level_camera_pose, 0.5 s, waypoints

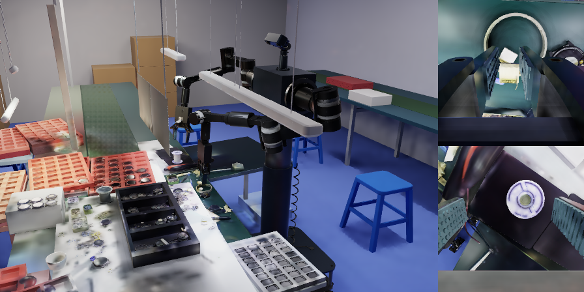R -226 754 2148, -12 98 -19, -85 0 53, 82. L -81 842 1799, -6 100 3, 38 5 -92, 21. Camera 896, 0 34 94, 100 0 0
R443689787488598481415500553082 L480710700494600503538505408021

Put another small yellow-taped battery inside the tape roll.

R443689787488598481415500553084 L480718701494600504538505408036
